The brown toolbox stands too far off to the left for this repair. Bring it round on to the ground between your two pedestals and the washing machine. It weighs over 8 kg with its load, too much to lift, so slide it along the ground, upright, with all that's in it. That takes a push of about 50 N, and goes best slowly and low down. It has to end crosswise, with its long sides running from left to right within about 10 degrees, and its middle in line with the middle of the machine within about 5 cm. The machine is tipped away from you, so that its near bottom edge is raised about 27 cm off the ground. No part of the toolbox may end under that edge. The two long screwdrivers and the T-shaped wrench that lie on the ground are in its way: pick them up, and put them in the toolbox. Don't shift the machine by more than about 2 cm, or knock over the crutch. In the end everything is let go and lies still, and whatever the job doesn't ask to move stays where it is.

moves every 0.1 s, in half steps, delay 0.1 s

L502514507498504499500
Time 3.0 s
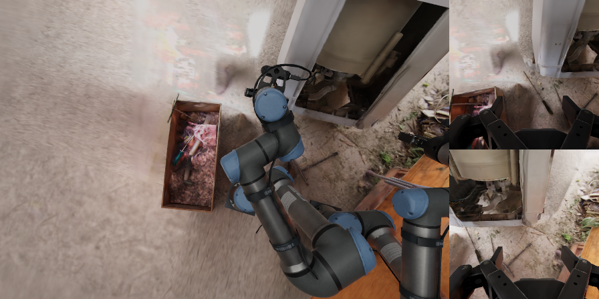C580 R669701296515588546596498472087 L539701337514587546596499472088

L513550527491512502500
L532608550484524504500
L560666562477536508500
L590716556473546509500
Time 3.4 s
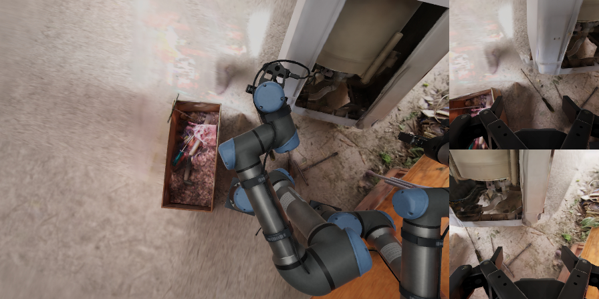C580 R669701296515588546596498472087 L542713342517590539593499463088

L622750533467552514500
L642770497467556516500
L595676485478536513500
L593670457482536514500
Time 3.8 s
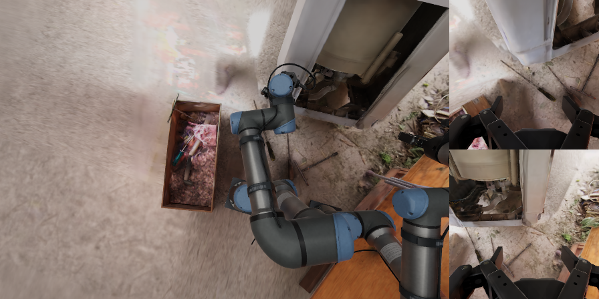C580 R669701296515588546596498472087 L563756347518597515577496436088

L592672436481538516500
L614716403476550518500
L579662408483538516500
L545600434491524510500
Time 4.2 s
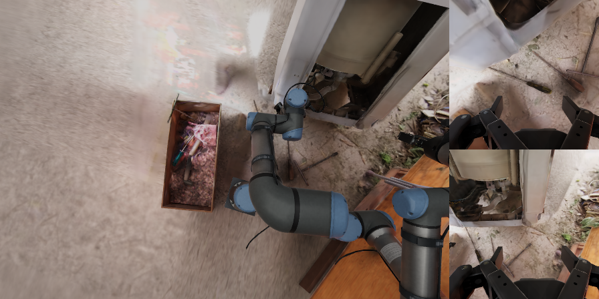C580 R669701296515588546596498472087 L580788334510599500559494420088

L519544468496510505500
L504510493
hold
hold
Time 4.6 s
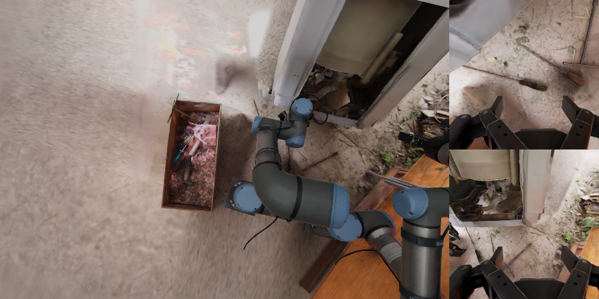C580 R669701296515588546596498472087 L584797328507600497553493416088

hold
L508508500
L537530494499502502500
L578562482499504504500
L618594462501506504500
L644620438501506504500
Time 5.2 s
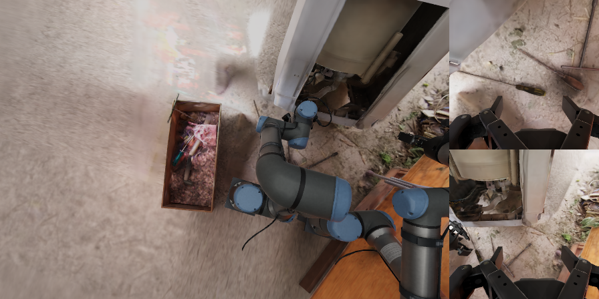C580 R669701296515588546596498472087 L590802327506600496553494415088

L654642407503508505500
L652654378502508507500
L635660355503508505500
L611650346503506505500
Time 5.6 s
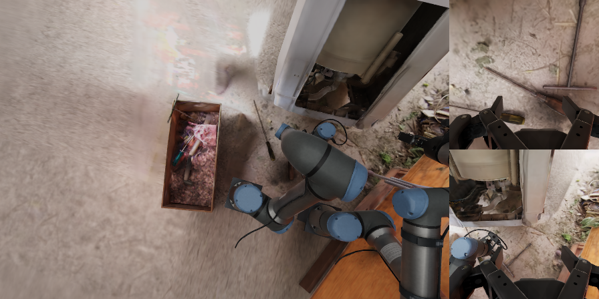C580 R669701296515588546596498472087 L620830308502600498548497412088

L580634352503506503500
L553604376503504503500
L529568419
L511530466
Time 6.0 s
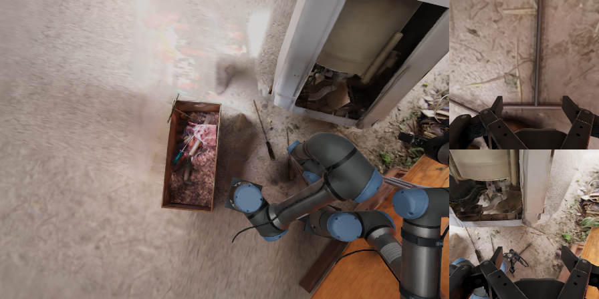C580 R669701296515588546596498472087 L634852284500600499545500411088

L504508493
hold
hold
hold
L505506504500502500487
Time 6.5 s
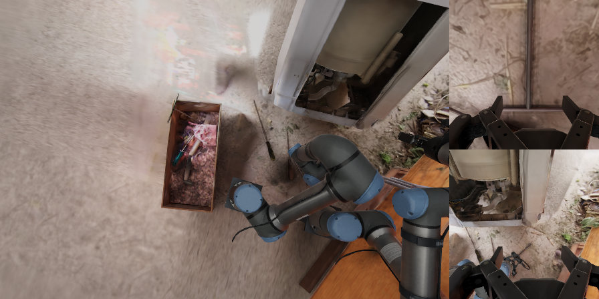C580 R669701296515588546596498472087 L634855281500600500545500411088

L511514507500502500487
L514520510500502500475
L516520511500502500487
L516520509500502500475
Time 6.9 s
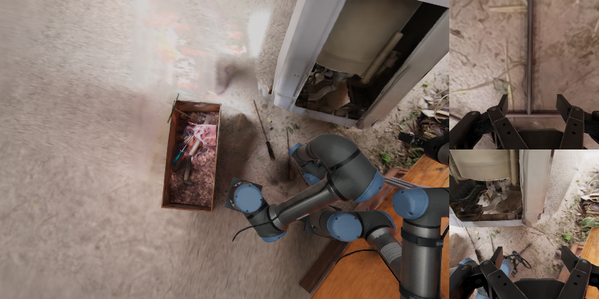C580 R669701296515588546596498472087 L636857282500600500545500411068

L514520508500502500486
L511522507500500500479
L509522507500500500491
L507516504500500500492
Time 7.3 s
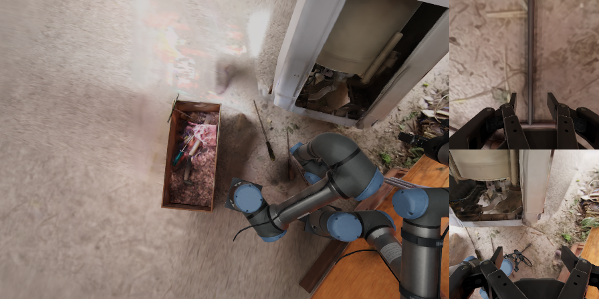C580 R669701296515588546596498472087 L639861284500600500544500410045

L505514504
L503514503
L502518501
L502514501500500500460
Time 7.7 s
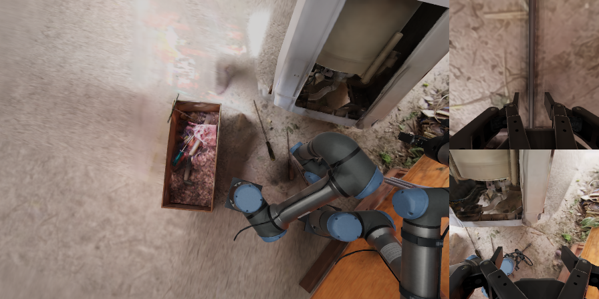C580 R669701296515588546596498472087 L640864284500600500544500410040

L500510500500500500460
L500504500500500500460
L500502500500500500476
L500500500500500500490
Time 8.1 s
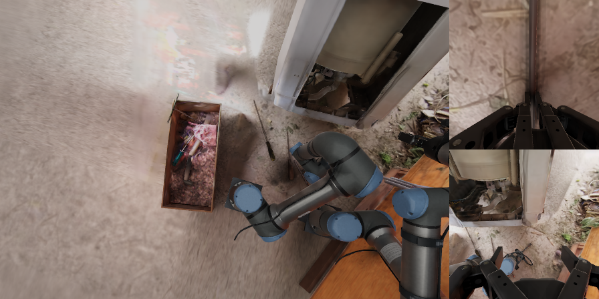C580 R669701296515588546596498472087 L640865284500600500544500410010

L500500500500500500490
L500488500500500500490
L500476500
L500466500
L502464501
L502476501
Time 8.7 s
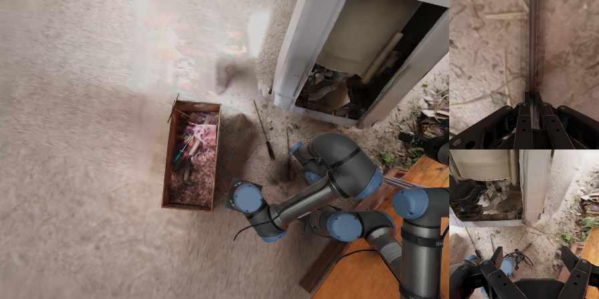C580 R669701296515588546596498472087 L639861284499600499544500410010

L502488501
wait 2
L492488512
L464464546504494501490
L420428588506486502490
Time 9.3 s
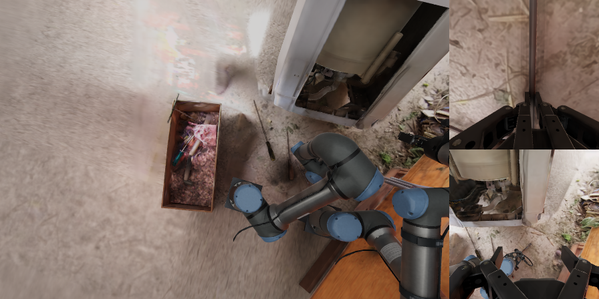C580 R669701296515588546596498472087 L638858285499600500544500410010

L372396620509476505490
L328376627509470505490
L292370617511466507490
L267374587510466509490
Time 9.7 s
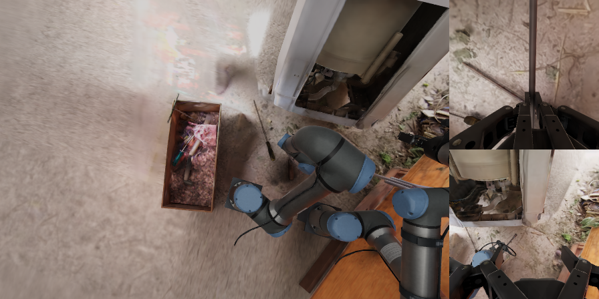C580 R669701296515588546596498472087 L614840305496600504557506418010

L260384552509464513490
L269402511507466512490
L295422483505468512490
L334446463503472511490
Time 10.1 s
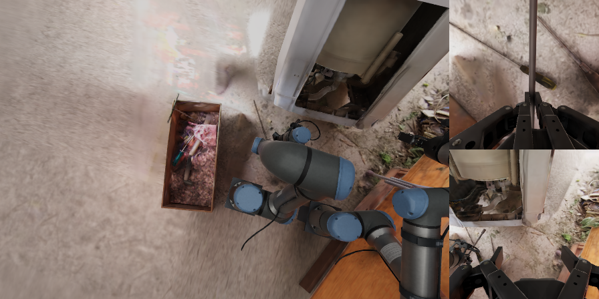C580 R669701296515588546596498472087 L572821313488599508573514433010

L378464460502478509490
L426480469500486506490
L466490487
L492498498
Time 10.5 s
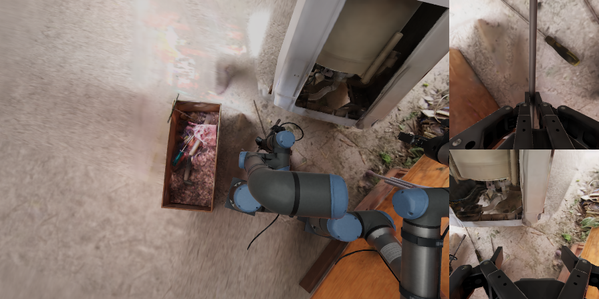C580 R669701296515588546596498472087 L552814307482598507580518443010

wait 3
L495498505
L479494515
L454488531501498498490
L428482544
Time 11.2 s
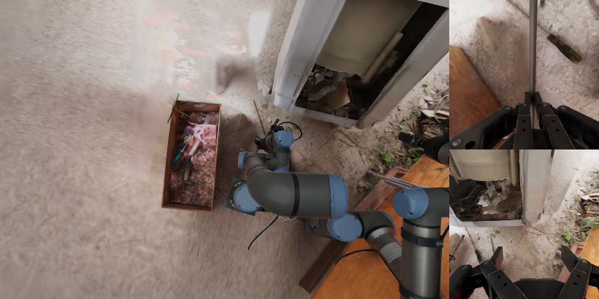C580 R669701296515588546596498472087 L549814309482598506580519443010

L403478550501496496490
L382474551501496496490
L361470545503494497490
L345466534502494499490
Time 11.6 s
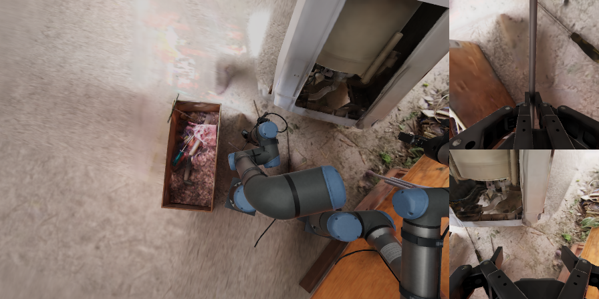C580 R669701296515588546596498472087 L534810316484598507581517445010

L335464521504494501490
L331462505503496503490
L335464488503496505490
L345464474503496505490
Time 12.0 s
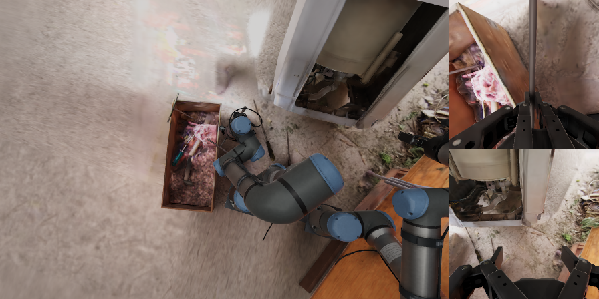C580 R669701296515588546596498472087 L501803320483598508583519448010

L363468464503496505490
L384472462
L414478466501498504490
L448486477
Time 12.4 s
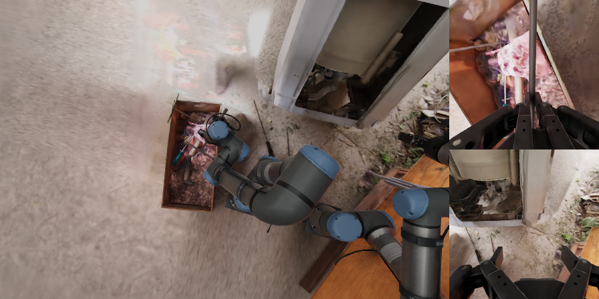C580 R669701296515588546596498472087 L478798314480598509584522450010

L478492490
L492498498
hold
hold
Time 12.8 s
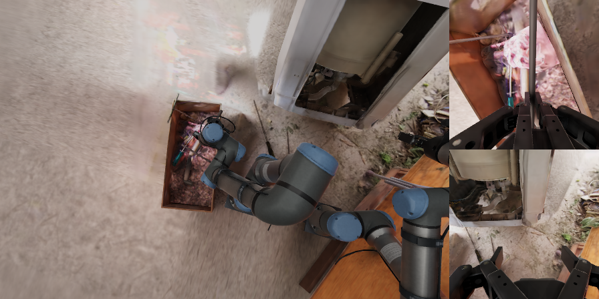C580 R669701296515588546596498472087 L473797312479597509584523450010

hold
L493508496501496498490
L478534483502490492490
L458566464506480487490
L446596441511470482490
L443608426515464481490
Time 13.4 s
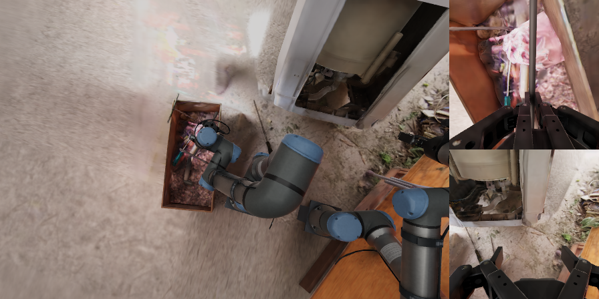C580 R669701296515588546596498472087 L468804308483598510589520458010

L452610418517460482490
L466598420519460482490
L478580428520462487490
L489558443517470490490
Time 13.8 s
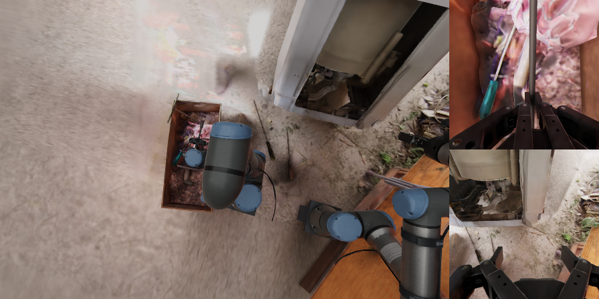C580 R669701296515588546596498472087 L459823294490598518598513483010

L496534464512482495490
L500514485505492497490
L501504498
hold
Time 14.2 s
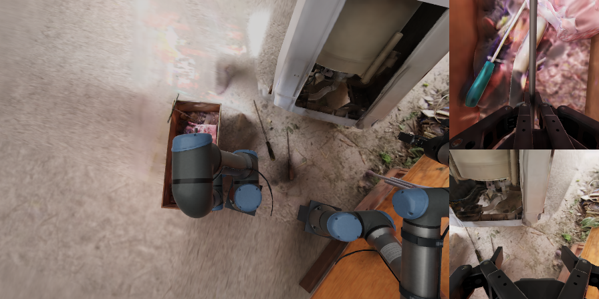C580 R669701296515588546596498472087 L458828288491597523599510495010

hold
hold
hold
L500510500
L500518500
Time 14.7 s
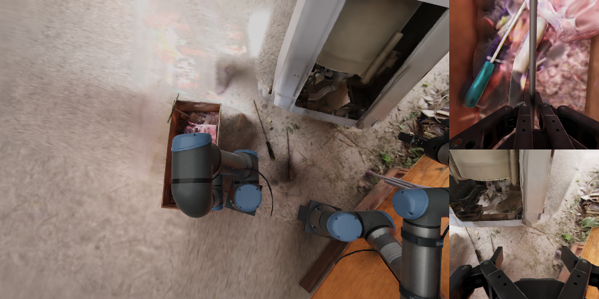C580 R669701296515588546596498472087 L458829288491597523599510495010

L501522498
L501520498
L500518500
L500518500
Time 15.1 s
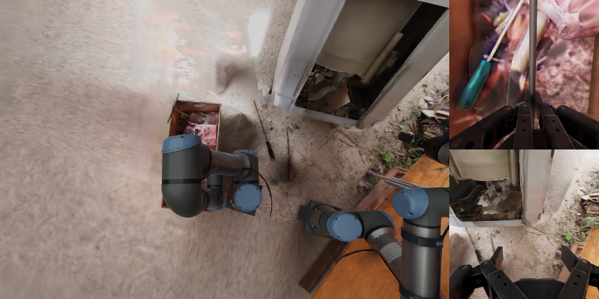C580 R669701296515588546596498472087 L458832288491597523599510495010

L500514500
L502506499500500500518
L500500500500500500518
L501486496500500500518
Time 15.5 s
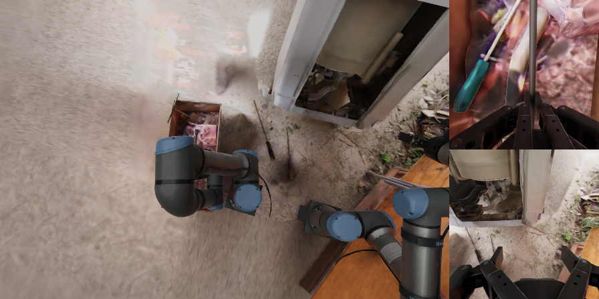C580 R669701296515588546596498472087 L458834288491597523599510495015

L502476494501500498509
L504466493500500500526
L504466493500500500526
L504480495500500500525
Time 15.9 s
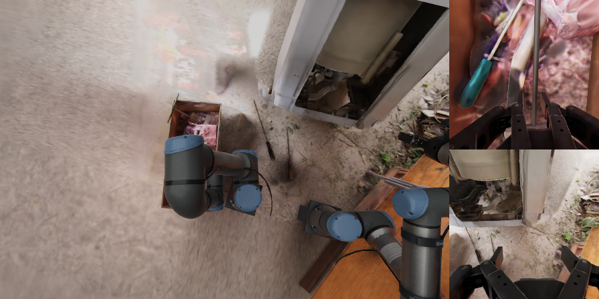C580 R669701296515588546596498472087 L458831287492597523599510495028

L501492496500500500512
hold
hold
hold
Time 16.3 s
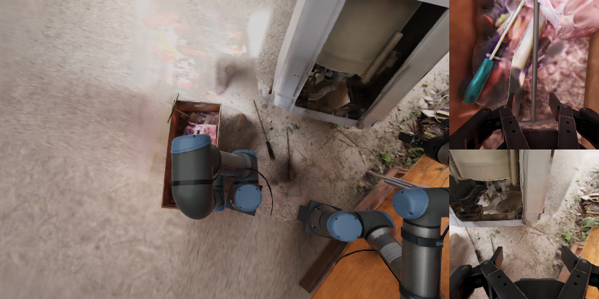C580 R669701296515588546596498472087 L459828287491597523599510495054

hold
L503498503
L511492513497498495500
L521482529494496492500
L531468544488492491500
L544456551486492492500
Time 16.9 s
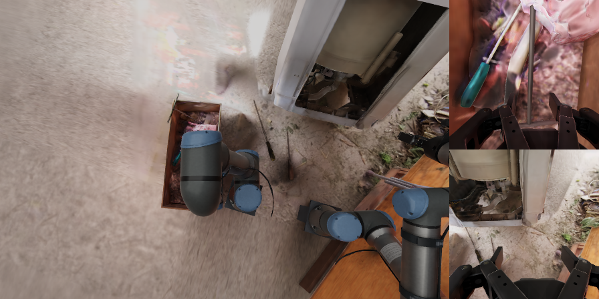C580 R669701296515588546596498472087 L462826290494598521600507496054

L555444557483490493500
L565434557482490497500
L572426555482488499500
L577422546483488502500
